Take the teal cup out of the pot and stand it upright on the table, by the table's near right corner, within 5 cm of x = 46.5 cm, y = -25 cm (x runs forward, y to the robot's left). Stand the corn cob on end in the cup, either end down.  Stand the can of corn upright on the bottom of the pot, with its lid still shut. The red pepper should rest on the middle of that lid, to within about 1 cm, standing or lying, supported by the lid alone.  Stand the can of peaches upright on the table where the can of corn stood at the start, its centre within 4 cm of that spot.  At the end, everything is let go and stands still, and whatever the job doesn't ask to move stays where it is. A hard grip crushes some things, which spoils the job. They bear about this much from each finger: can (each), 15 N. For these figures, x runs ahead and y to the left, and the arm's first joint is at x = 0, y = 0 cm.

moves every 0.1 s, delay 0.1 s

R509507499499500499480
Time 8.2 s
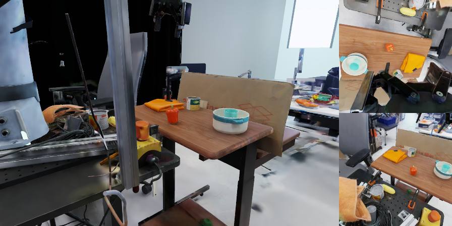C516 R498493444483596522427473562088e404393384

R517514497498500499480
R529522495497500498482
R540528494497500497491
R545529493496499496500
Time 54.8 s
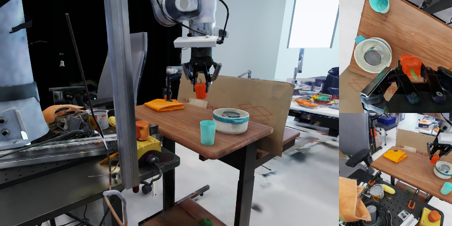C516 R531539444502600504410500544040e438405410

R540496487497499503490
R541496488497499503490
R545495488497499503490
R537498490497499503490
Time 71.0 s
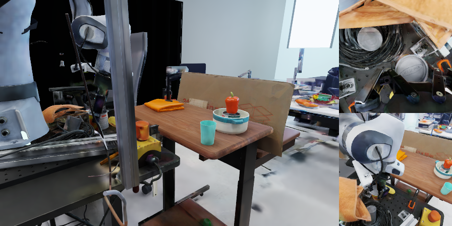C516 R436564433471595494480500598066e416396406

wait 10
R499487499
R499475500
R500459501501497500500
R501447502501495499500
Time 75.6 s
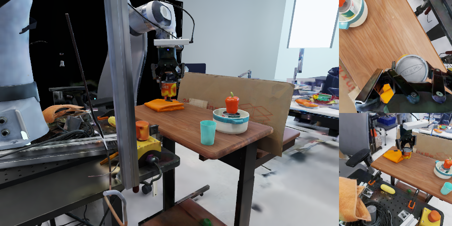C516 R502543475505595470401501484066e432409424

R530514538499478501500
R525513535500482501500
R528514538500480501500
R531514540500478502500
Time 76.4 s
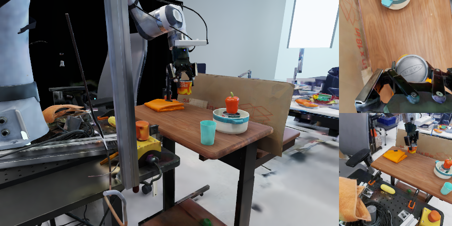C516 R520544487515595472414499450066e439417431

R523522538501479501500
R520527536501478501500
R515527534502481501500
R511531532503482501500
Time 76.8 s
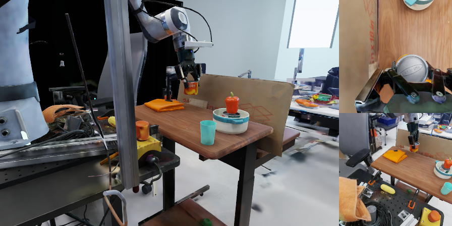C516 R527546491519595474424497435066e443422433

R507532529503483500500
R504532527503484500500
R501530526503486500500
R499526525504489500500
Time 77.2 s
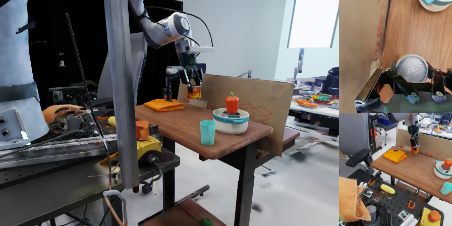C516 R531551493522595476434497425066e446426435

R498523524504491500500
R497522523504493500500
R496522522504493500500
R495523522504494501500
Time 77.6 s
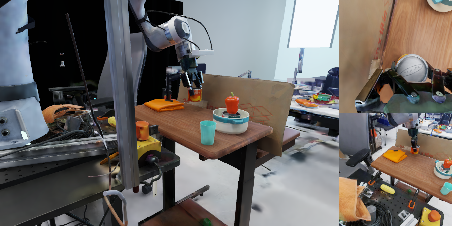C516 R532554494524595478439497421066e447427435

R494523522503494501500
R494521521503495500500
R495518522504496500500
R495516522504496500500
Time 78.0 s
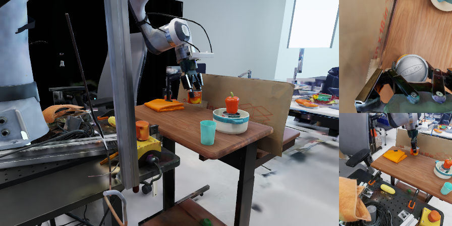C516 R532556494524595478441496420066e448428435

R495514522504496500500
R495514521504496500500
R495514521504497500500
R495513518503497500500
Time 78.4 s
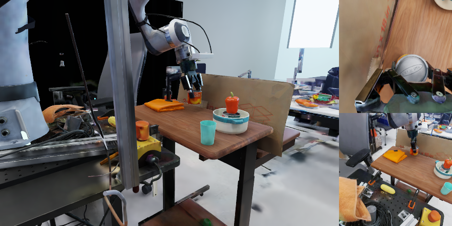C516 R531557496524595480442498419066e448429436

R497509512
R499505507
R500500502
R500497500
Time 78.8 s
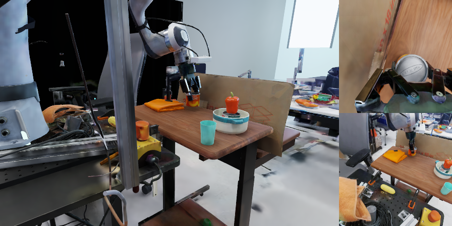C516 R530561500524595483444499417066e449431437

R500497499
R499497498
R499498498
R499498497
R499498497
R499498497
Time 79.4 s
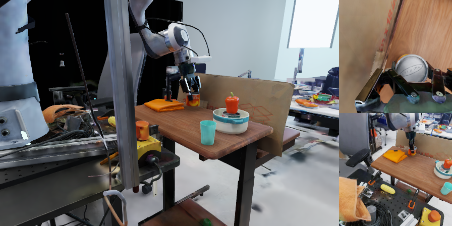C516 R531560500525595483444500417066e449432437

R498498498
R498499498
R498499498
R498499498
R499504499
R500508500
R500511501
R501514502
R501514502
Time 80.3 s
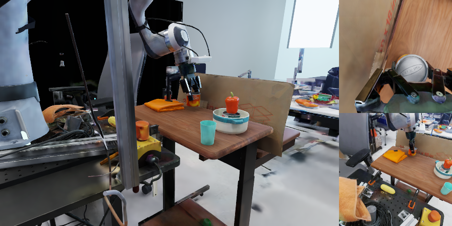C516 R531561500525595482444499417066e449432438

R501515502
R501515502
R500515502
R501514502
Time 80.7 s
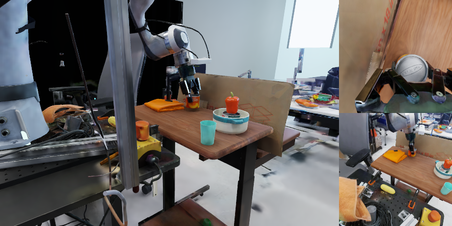C516 R530563499524595482444498417066e449433438

R501512503
R502510503
R502509503
R502508503
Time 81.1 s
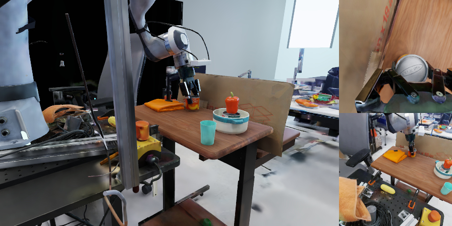C516 R530564499524595482444498417066e449433438

R502507503
R501505502
R501503502
R502501502
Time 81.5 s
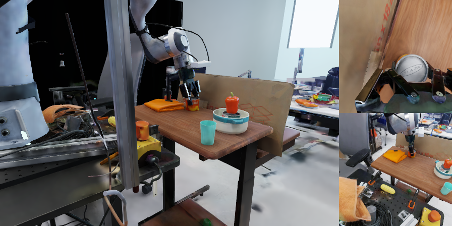C516 R530566499524595482444499417066e449434439

R501501502
R501501502
R502501501
R502501501
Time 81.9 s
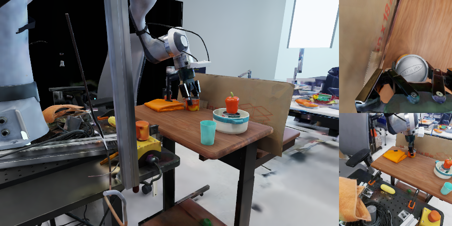C516 R530566499524595483444499417066e450434439

hold
hold
hold
hold
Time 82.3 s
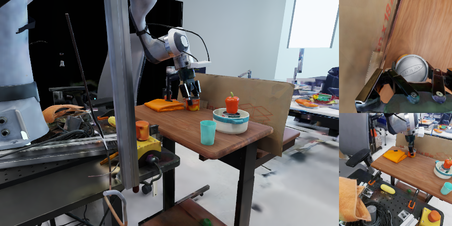C516 R530566500525595483444500417066e450435439

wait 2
R499500499499501500517
R499500499499501500517
R499500499499500500515
R500498499500500500506
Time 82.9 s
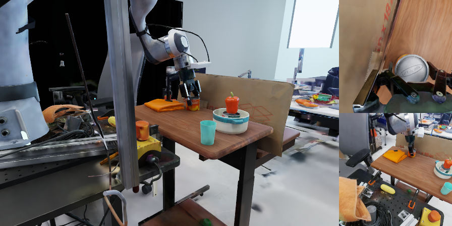C516 R530567500525595482443499418080e450435439

R500496500
R500496500
R500496499
R499497499
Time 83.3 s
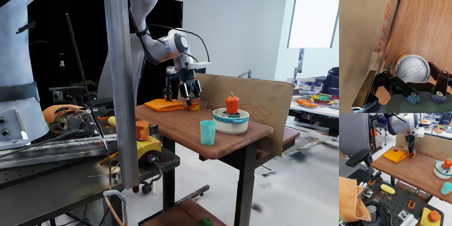C516 R531567500525595483443500418082e450435439

R499497498
R498497499
R498497499
R498485499
R498473498
R495454496498501500500
R491439493497502499500
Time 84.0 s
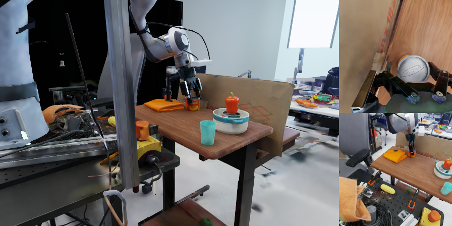C516 R532563501526595483443501418082e449433438

R476445486495503498500
R463457479495503498500
R453471472494504497500
R461485474495503498500
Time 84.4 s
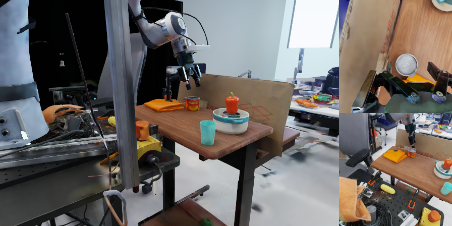C516 R529548499528594479441500419082e443424436

R460493472495503498500
R459496470496503497500
R455498467496503497500
R461498472497502497500
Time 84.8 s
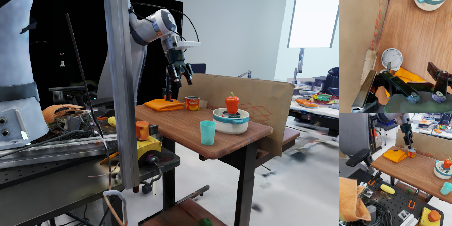C516 R518545493530592474438498421082e437417433

R460497473497502497476
R459496473497502497476
R455496471497503497478
R462496475498502497488
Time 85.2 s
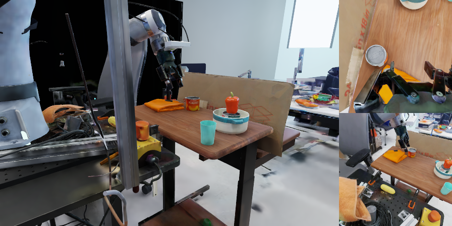C516 R508545487533590470436497423066e431412431

R461495474498502497500
R460495472497502497500
R456495470496503496500
R463495474497502497500
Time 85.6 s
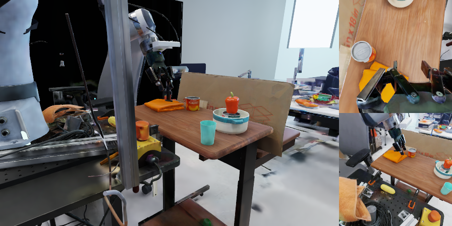C516 R497546481534588467434498425058e426408428

R462494474497502497500
R461494473497502497500
R458494470496503496500
R465494475497502497500
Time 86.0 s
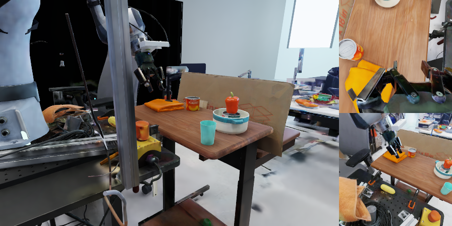C516 R486545475536586463432497427058e421405425

R463494475497502496500
R461493474497502496500
R457494472496503496500
R464494477497502497500
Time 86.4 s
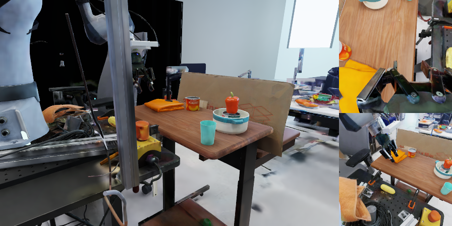C516 R476545468538583459429497429058e417402422

R463493477497502496500
R462493475497502496500
R458493472496502496500
R465494477497501497500
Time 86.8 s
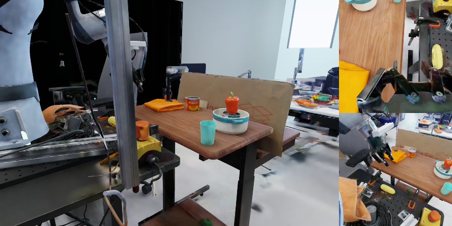C516 R465545462539580455427498431058e413400419

R464494476497502497500
R462495475497503496500
R457495472497504496500
R463496477497503497500
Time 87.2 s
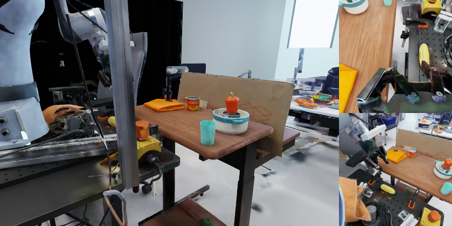C516 R456545456542577452426499432058e410398417

R470503477497503498500
R478510477497504498500
R482514477497505498500
R485516480496504498500
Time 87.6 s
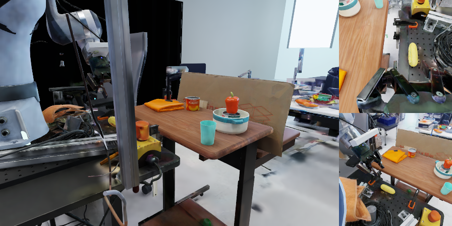C516 R448546450544574450425500434058e408398416

R486516484496503498500
R489513490497502499500
R493512493
R497511495
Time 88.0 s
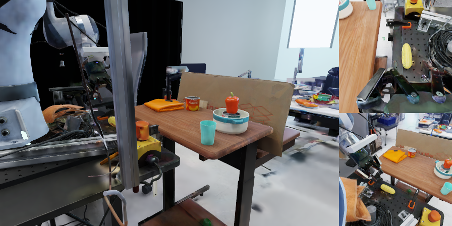C516 R445550445544572447423500436058e408399419

R499512497
R500513497
R501514498500500500500
R501515499
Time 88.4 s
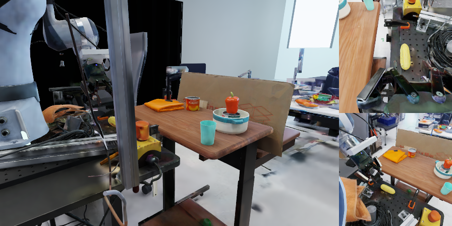C516 R445551444544571445422500437058e408400421

R501513500
R501511501
R501509503
R501507503
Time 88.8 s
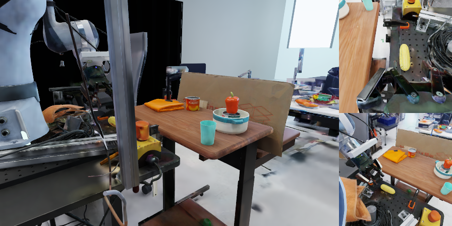C516 R445553443545570445422500437058e409401423

R501507504
R501506503
R501505502
R501503501
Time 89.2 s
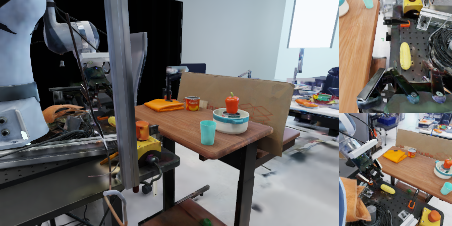C516 R445554443544571445422500437058e409401423

hold
hold
hold
hold
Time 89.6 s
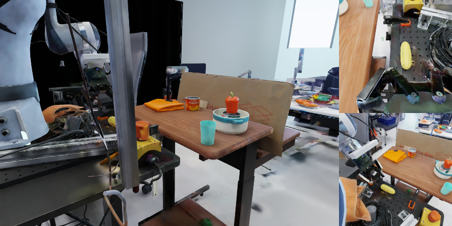C516 R445555443544572445422499437058e410402424

hold
R502505497
R504511494
R506519491
R506522489
R504520489
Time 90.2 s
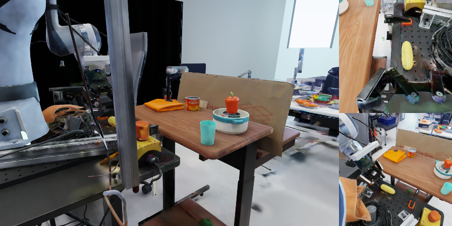C516 R447558443544572446423500437058e411403426

R504518491
R503515493
R504513495
R504511497
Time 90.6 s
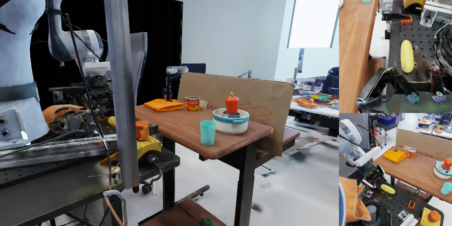C516 R448563440544572446423499437058e413405430

R503509498
R503509498
R503509497
R503508497
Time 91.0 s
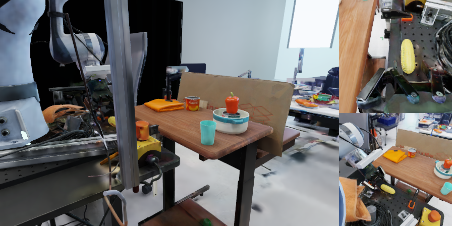C516 R448566439544572446423499437058e414407432

R503506498
R502504499
R502502500
hold
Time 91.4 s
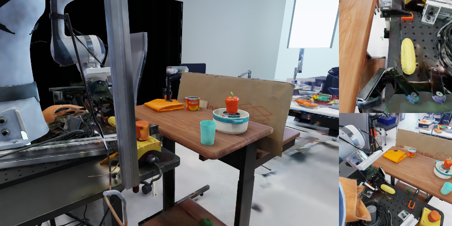C516 R449567439544571445423499437058e415408433

hold
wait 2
R501500499500500500460
R500500500499500500460
R500500500499500500460
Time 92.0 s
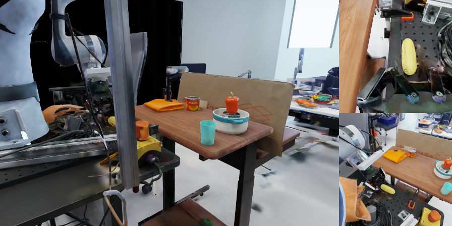C516 R449567439544572445422499437052e415408434

R500500500499500500460
R499500500500500500463
R499500500500500500471
R499500500500500500473
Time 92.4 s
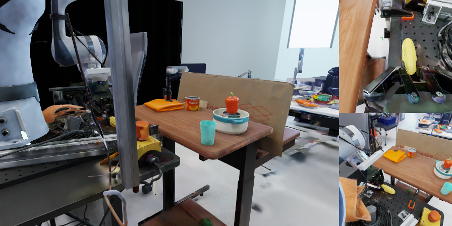C516 R449567439544571445422499437027e415408434

R499500500500500500473
R499500500500500500473
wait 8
R499488500
R499476500500501499490
R501467499504506495490
R502459497507512491490
R505455493510516487490
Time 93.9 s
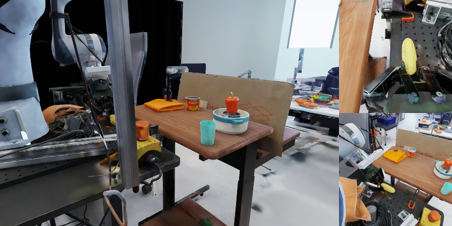C516 R450565440544572446421502439027e414407431

R507456489512519485490
R511459485513520484490
R514463483513521484490
R519468480514521485490
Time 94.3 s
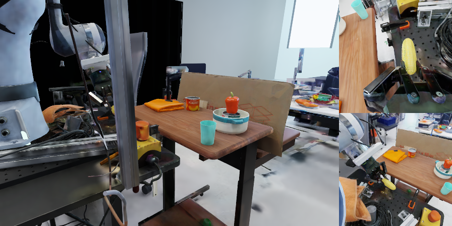C516 R453556440545572447413521455027e412401423

R523471479514521485490
R528475478514520484490
R532477478513520484490
R533478478513519484490
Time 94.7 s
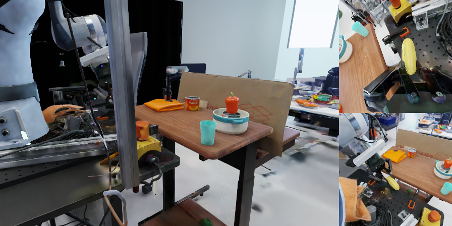C516 R459550436544573448410539478027e412398415

R533480479514519484490
R533480479514519484490
R532481479515519484490
R531482480515519484490
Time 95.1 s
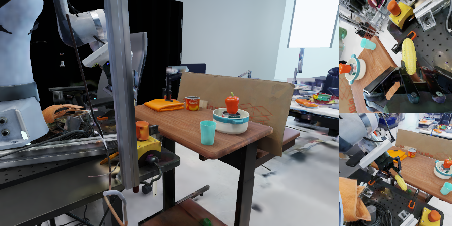C516 R469546432546572448416554501027e413396410

R530482481515519484490
R530483482516519485490
R530484482516519485490
R530484483516519485490
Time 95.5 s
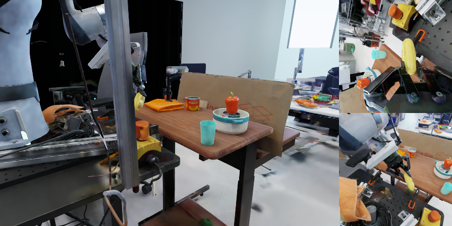C516 R479542427547572449429565525027e414395405

R531484483516519485490
R532484484516519485490
R533484485516519484490
R534484485515519484490
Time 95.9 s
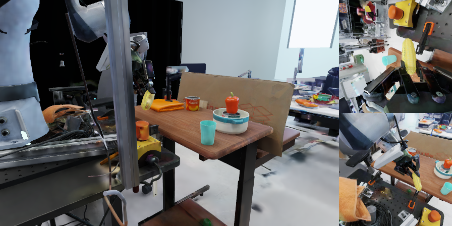C516 R488539422548572450446570548027e414395401

R534484485515518484490
R534484485515518485490
R534484485515518485490
R534484485515519485490
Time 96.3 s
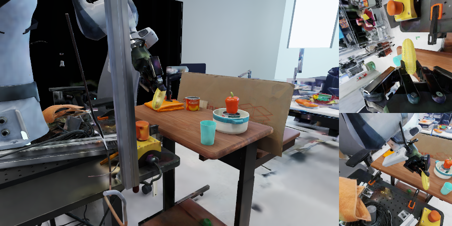C516 R497536418550571450469569566027e415395399

R534484485515519484490
R534484485515518484490
R534485485515518484490
R535486484515518485490
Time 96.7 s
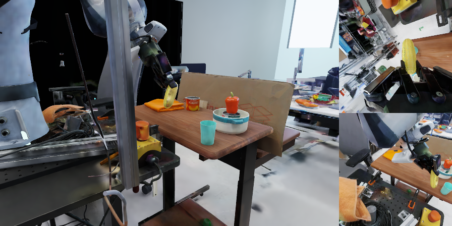C516 R506532414551570450494561579027e416395397

R535486484515519485490
R536487484514519485490
R536488484514518484490
R535490485513518484490
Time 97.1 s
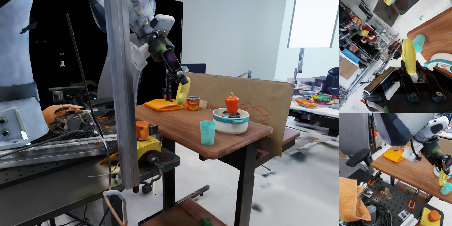C516 R515528410552569450519548586027e418395396

R535492485513518485490
R532497486513519485490
R530501488514519485490
R526508489513518485490
